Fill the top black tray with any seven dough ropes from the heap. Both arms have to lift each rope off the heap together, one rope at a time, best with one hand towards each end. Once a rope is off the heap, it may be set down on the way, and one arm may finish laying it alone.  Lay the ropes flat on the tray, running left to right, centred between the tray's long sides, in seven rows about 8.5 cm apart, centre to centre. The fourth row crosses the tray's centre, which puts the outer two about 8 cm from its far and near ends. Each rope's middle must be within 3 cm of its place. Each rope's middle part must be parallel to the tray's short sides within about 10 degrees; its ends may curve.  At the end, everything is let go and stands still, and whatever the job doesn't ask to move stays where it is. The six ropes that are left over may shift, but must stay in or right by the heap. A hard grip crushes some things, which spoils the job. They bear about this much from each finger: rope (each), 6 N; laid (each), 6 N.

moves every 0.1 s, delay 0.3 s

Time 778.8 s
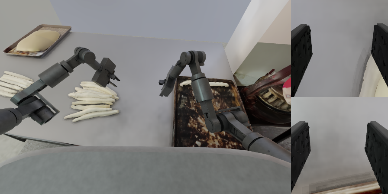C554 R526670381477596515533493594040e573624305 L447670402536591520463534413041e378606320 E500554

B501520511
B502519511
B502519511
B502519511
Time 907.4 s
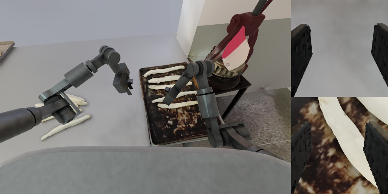C554 R533670365481597518559496581037e577636293 L473669383527596502494504400042e403607323 E500554

B501519519
B502519519
B502519519
B502518519
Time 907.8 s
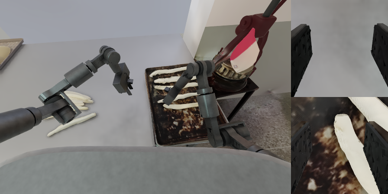C554 R533670365481597518559496581037e577636293 L473669383527596502494504400042e403607323 E500554

B503518519
B503518519
B503519519
B503519519
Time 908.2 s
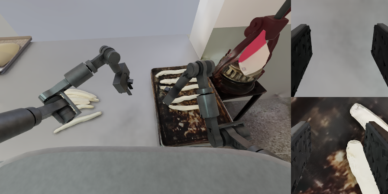C554 R533670365481597518559496581037e577636293 L473669383527596502494504400042e403607323 E500554

B503519519
B503519519
B503519519
B503519519
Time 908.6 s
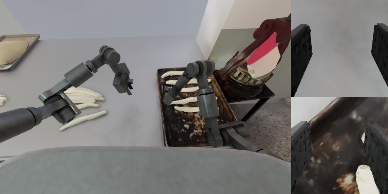C554 R533670365481597518559496581037e577636293 L473669383527596502494504400042e403607323 E500554

B503518519
B503518519
B503518519
B503518519
